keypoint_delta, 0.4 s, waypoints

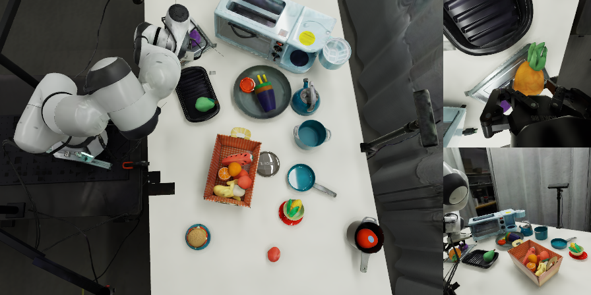R -208 1239 734, -20 96 17, -98 -21 1, 88. Camera 1285, 0 97 23, 100 0 0

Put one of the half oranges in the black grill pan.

R503485496495500499504502499
